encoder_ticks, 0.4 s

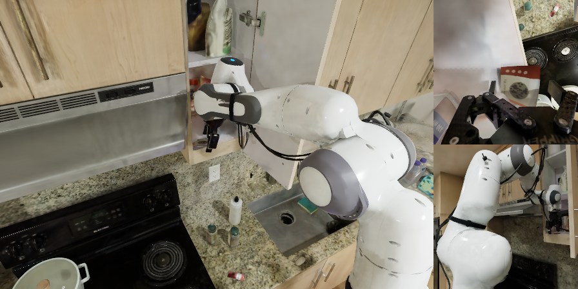R joints 11 14 -3 -96 11 123 -74, 681 140 663, 19 18 -96, -97 19 -16, 87. Camera -85 388 1282, 74 -28 -61, -34 -94 1
2177,2209,2017,961,2170,3444,1203,87

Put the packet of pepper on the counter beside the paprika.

2189,2220,2011,965,2138,3447,1239,70
